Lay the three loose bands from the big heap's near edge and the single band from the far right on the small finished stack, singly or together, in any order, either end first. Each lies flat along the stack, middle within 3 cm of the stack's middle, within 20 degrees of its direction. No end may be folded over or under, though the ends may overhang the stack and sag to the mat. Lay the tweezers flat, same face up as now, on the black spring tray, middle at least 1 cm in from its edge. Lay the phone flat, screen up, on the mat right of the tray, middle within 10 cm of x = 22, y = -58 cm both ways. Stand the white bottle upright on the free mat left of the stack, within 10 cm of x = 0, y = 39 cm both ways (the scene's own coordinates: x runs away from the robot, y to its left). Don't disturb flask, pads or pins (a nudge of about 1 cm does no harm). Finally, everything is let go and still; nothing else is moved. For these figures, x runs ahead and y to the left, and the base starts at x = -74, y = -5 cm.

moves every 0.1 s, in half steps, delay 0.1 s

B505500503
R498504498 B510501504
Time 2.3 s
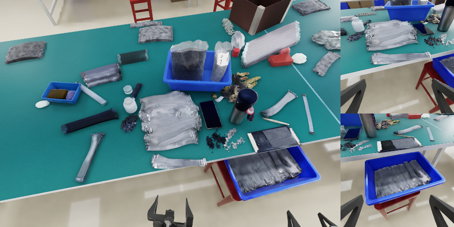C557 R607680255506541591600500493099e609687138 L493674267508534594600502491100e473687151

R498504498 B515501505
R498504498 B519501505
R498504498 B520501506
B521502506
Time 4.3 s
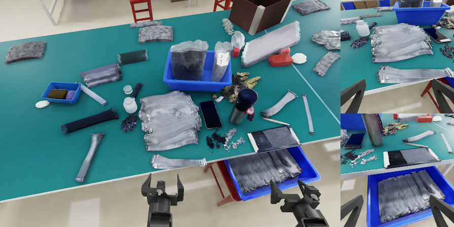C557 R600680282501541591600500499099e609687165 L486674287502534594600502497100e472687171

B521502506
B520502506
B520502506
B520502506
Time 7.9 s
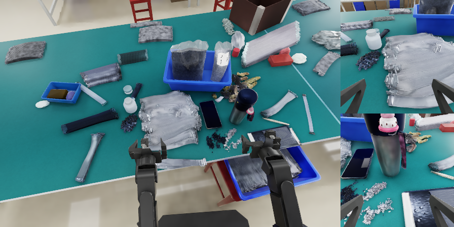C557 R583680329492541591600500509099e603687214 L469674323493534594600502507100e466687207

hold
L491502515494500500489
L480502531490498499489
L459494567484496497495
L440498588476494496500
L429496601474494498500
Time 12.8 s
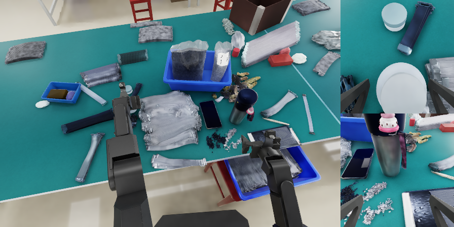C557 R583680329492541591600500509099e603687214 L435691383490582556598499518088e449646278

hold
L500502500500500500464
L500502500500500500464
L500504498498500500478
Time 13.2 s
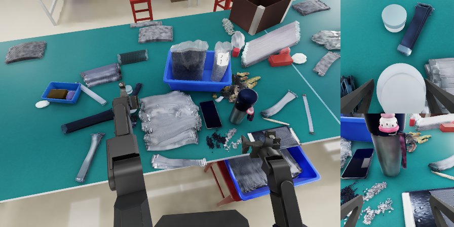C557 R583680329492541591600500509099e603687214 L435691383491582556598499517070e449646278

L496504498498500500488
L496504498500500500488
L494504498500498500489
L496490494
L495476490
L493454489
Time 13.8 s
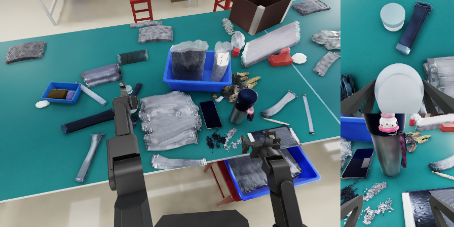C557 R583680329492541591600500509099e603687214 L436691382491583555598500517065e449646278

L487434491
L482434499508500501490
L484444503510500501490
L490468501506498500490
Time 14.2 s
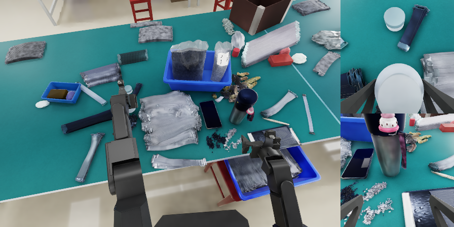C557 R583680329492541591600500509099e603687214 L435684379490584554599501517065e449649275

L494480504
L496490502
L496492502
L496492502
L496492502
L496492502
L496494500
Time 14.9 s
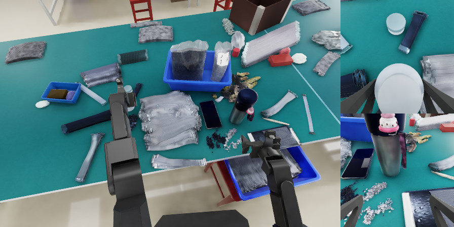C557 R583680329492541591600500509099e603687214 L435681380490583555599500517065e448649275

L496496500
L496498500
hold
hold
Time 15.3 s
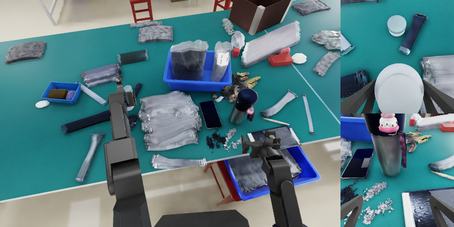C557 R583680329492541591600500509099e603687214 L434680380490582556598500517065e448649275

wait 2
L498502478500508500490
L497502456500514500490
L486502417502520502490
L485496395502528502490
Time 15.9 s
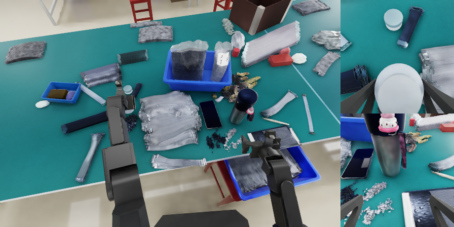C557 R583680329492541591600500509099e603687214 L435681374496583555600499509065e446654269

L480486382506530504490
L480478380508532505490
L482478378508532505490
L482484376506534504490
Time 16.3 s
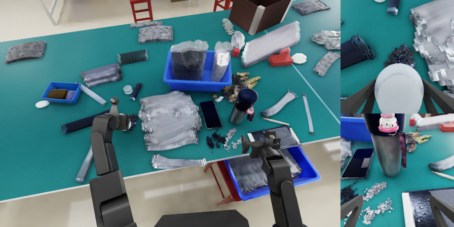C557 R583680329492541591600500509099e603687214 L434682352509583555599497488065e438664250

L482494376502534506490e428490383
L482498378502532506490e420470382
L482516407499524510490
L494534435500514504490
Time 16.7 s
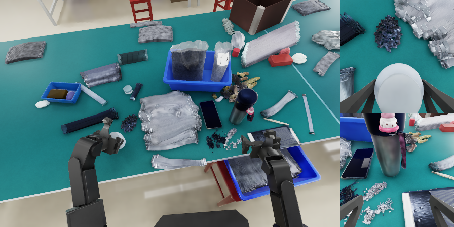C557 R583680329492541591600500509099e603687214 L430680324523582552592499462065e424663226

L504544468e487494461
L501550482e490492473
L499540492
L498532498
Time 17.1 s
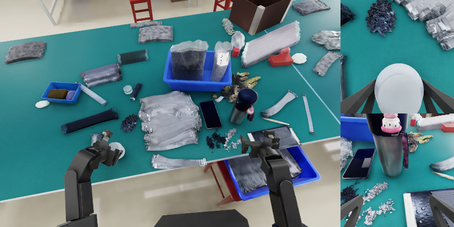C557 R582680330491541591600500510099e603687215 L430687318525581553591500458065e420661216

L500524498
L502520498
L502518498
L504516498
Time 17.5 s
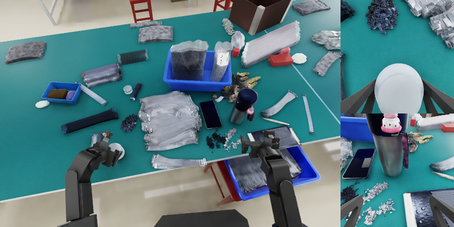C557 R582680330491541591600500510099e603687215 L429689318524581553591500458065e420661216

L504514498
L506512498
L506512498
L506510498
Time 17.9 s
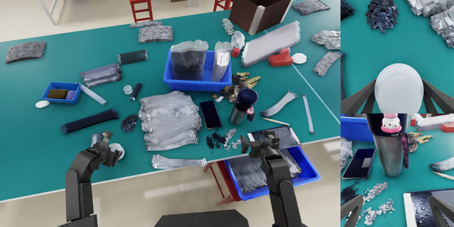C557 R582680330491541591600500510099e603687215 L429690318524582552591500458065e420661216

L504508498
L500504500
hold
hold
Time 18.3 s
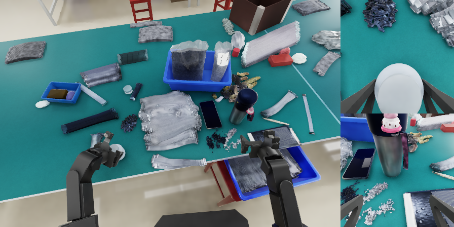C557 R582680330491541591600500510099e603687215 L429691317524582552591500458065e421661216

hold
R522500502494502500460 L500502500500500500527
R542500503488504501460 L500502500500500500527
R589492511482508501460 L500500500500500500519
R627482520476512498478
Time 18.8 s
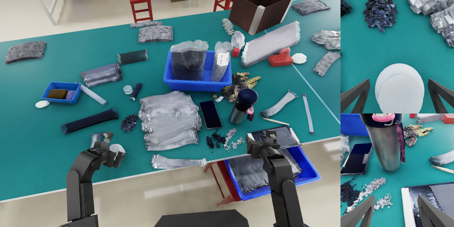C557 R585682329491549587600503509056e605686216 L429691317524582552591500458089e421661216

R646476531474516494493 L500490498
R636484534472514498500 L498478496
R627496546470512500500 L497452492
R632500554472514498500 L493430489
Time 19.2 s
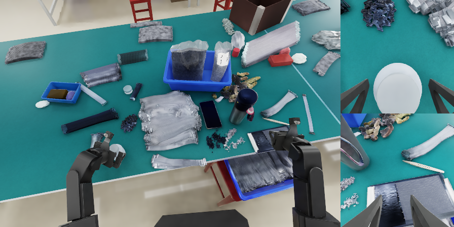C557 R609679333497566575600504501042e618682226 L430690317525582551591498458090e420660216

R627500566472514500500 L488420493504500504500e459456489
R623506567470512502500 L492424493e455448491
R621504569470512500500 L502444496504524506500
R620506563470514500500e570420583 L516460505506544502500
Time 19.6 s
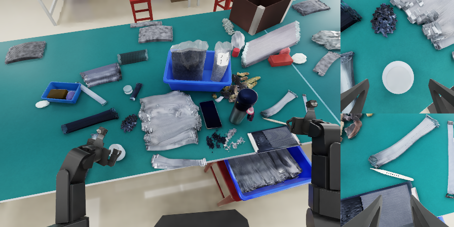C557 R632679345502579561600503493042e631672243 L429677315527582551590498456090e414654215

R604508558472512502500e563418575 L507474515502546500500e457430543
R599512550472510498500 L501476516500544498500e460426551
R587514545476510502500 L495484514500544504500
R581514540476510502500 L507484519500544500500
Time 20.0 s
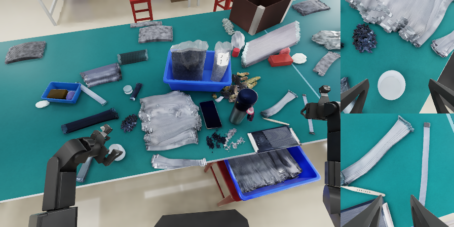C557 R651678357505588547599502486042e640657258 L434672316544580540567500426090e408642224

R578510534476510502500 L512484521500544498500
R576508530478510500500e523412562 L510484523500546498500e494436582
R561508521484508501500e519426546 L510488521500538496500e496436574
R550512506486506501500 L499490516498530500500
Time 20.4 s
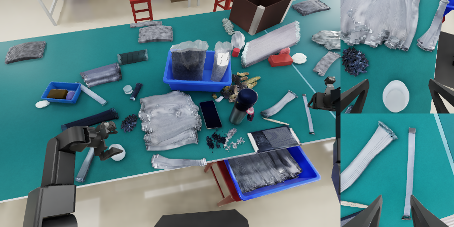C557 R662679365506593536598501482042e643644270 L439669319557579523536500407090e407634238

R530510498492506501500 L493492508498518500500
R519510491494504500500 L497496510498510500500
R512502495 L502500504500506500500
R512498497 L502498506
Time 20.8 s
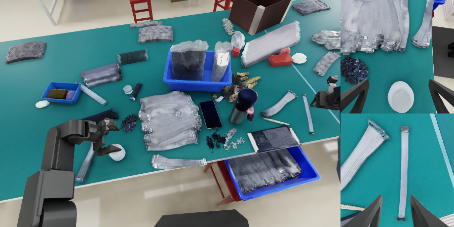C557 R666680366505595532598502480042e644638274 L439668320560579514523500403090e407627246

R512500497 L500494504
R512498497 L500494502
R510496497 L500494502
R508496499 L500494502
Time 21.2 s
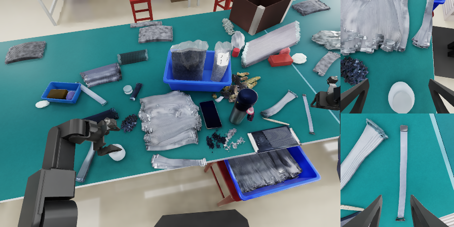C557 R666681366505595531598501480042e644638274 L439668321560579514523499403090e408627247

R504498498 L500494502
L500496502
hold
hold
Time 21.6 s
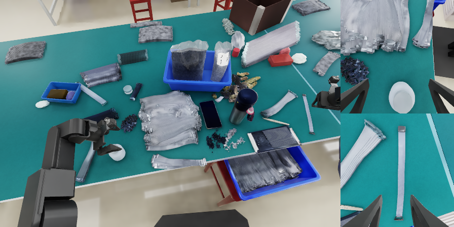C557 R667680365506595531598501480042e645637274 L439667321560579514523500403090e408627247

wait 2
R508528507
R515556515
R514568507494504504500
R502566500492504505500
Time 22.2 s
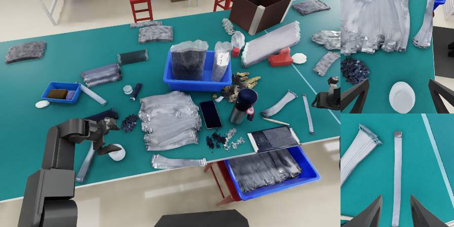C557 R671684368508594534598499480042e644634276 L439667321560579514523500403090e408627247

R494560502494502504500
R486542505494502506500
R472540504493500508500e477456542
R472524504494500506500e482480527 Le490486499
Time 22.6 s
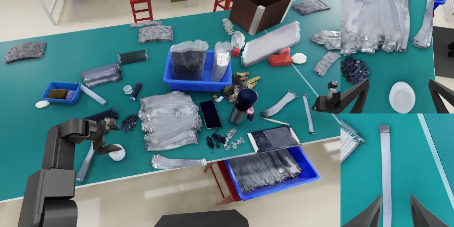C557 R675691368509594533597499477042e643625282 L439667321560579514523500403090e408627247

R476530500494498504500
R470534504498498506500 L492498497
R471530512 L492508499e496512500
R471528512 L500518498e502522502
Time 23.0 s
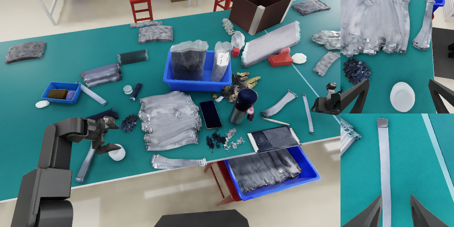C557 R675694367509595530597498476042e642623284 L439665321560578515523501403090e406624246

R471524512 L504516498
R473524512 L504514498
R471518512 L504510498
R473520514 L498512498
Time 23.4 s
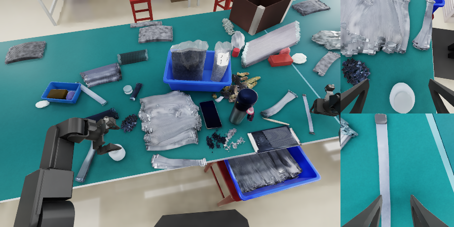C557 R675696367509595530597498476042e642625284 L440666321561578515523500403090e406626246

R471518512 L496510500
R473516512 L496508500
R471522510 L498510500
R471520510 L500508500
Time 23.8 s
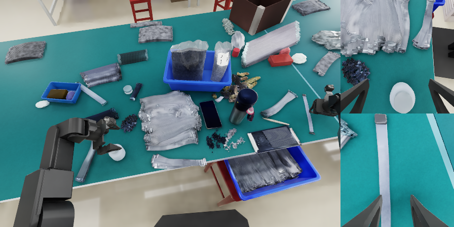C557 R675697368509595531597498476042e642626284 L440666321561578514523500403090e406627246

R471524510 L498508498
R471520510 L496508498
R471524510 L496506500
R471520510 L498504500
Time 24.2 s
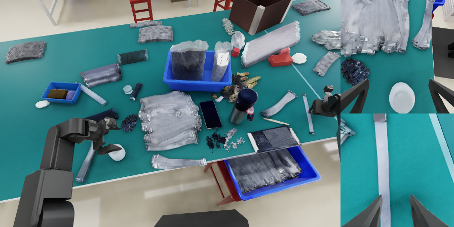C557 R675698368509595531597498476042e642628284 L440667321561578514523500403090e405627246

R473522510 L498504500
R471518510 L498506498
R473514512 L496506500
R471512510 L498506500
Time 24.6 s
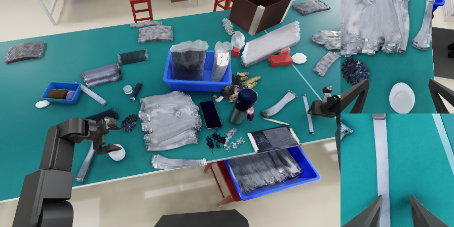C557 R675700368509595531597498476042e642629284 L440666321561578514523500403090e405627246

R471510510 L498506500
R471510510 L498504500
R473510510 L498506500
R473510510
R473510508
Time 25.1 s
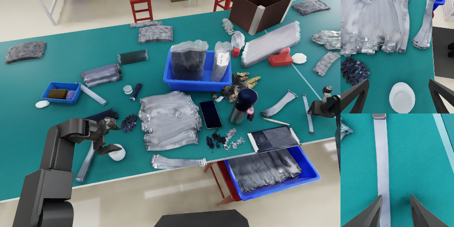C557 R675700368509595531597499476042e642629284 L440667321560579514523500403090e405627246

R479510507
R482510505
R484510503
R486510503
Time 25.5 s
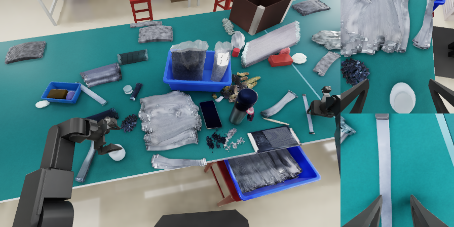C557 R674700368508595531597499476042e642629285 L440667321560579514523500403090e405627247

R488510503
R492508501
R492508501
R494506502
R494506500
R494506500500500502460
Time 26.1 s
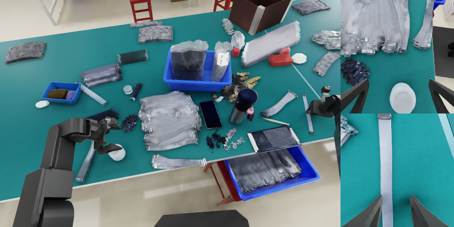C557 R674700368508595531597500476042e642629285 L440667321560579514523500403090e405627247

R494506502500500502460
R506506496500502500474
R515508489498502500492
R515508489498502500492
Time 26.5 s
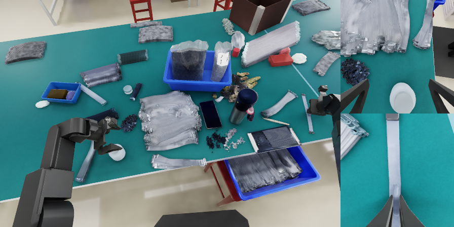C557 R671700370506595532598501478009e641629286 L440667321560579514523500403090e405627247

R515508489498502498492
R515496489
R513492491
R509486493 L504498500
R508460495 L506502498
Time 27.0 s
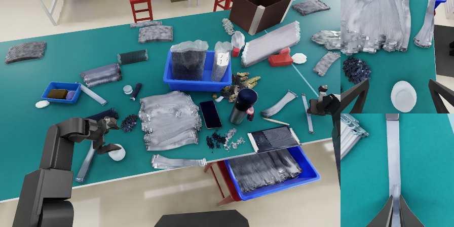C557 R671700370506595532598501478009e641629285 L439667322559580515523502403090e405627247

R508434497 L508506499
R508416501e523566454 L512496499494500494500e500494504
R508402505e526574450 L508478499496500494500e492478501
R517408519517498493492e523560457 L488484503504500506500
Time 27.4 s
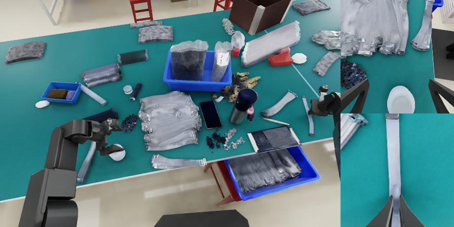C557 R670697366505597523597501477009e641630284 L441668321561579513522499402090e407629247

R518416525518500495492 L498506498
R516438523514500495492 L504514494
R515460515508500497492 L506512494
R513468511506500496492 L506508496
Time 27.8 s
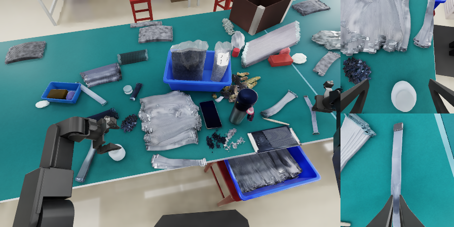C557 R670690367506596528598501478009e643637279 L439666322559580514523501403090e406626247

R513468511506502496492e512498497 L506508496
R513470511506502496492 L504506498
R513470509506500498492 L502504498
R511472509506500498492e512500497 L502504500
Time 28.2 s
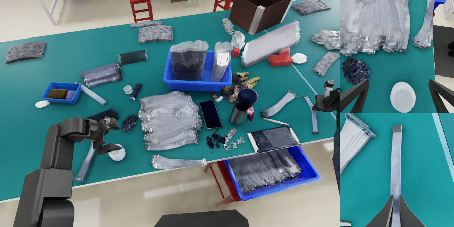C557 R671689368506596528598501478009e643637279 L439667321559579514523500403090e406626247

R510480507e510504497
R502492504
Re506508498
Re506508498
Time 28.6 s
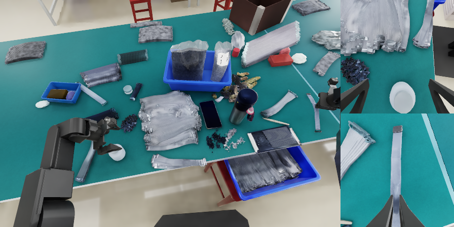C557 R672686368507595530597500478009e643636279 L440667321559579514523500403090e406627247

Re506508496
R496502502e506508496
Re506508496
Re506508496
